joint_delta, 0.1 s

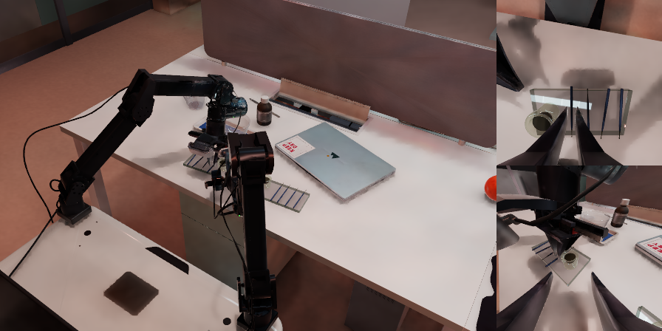R joints 39 118 42 60 -9 -3, 358 29 48, 63 72 -28, 75 -66 0, 58. L joints -23 140 123 -84 7 149, 380 110 26, -25 -3 -97, -13 99 0, 14. Camera -508 -617 940, 65 43 -63, 56 -83 0

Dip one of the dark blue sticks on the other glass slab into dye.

R500500500500500500501 L493453466519485489501
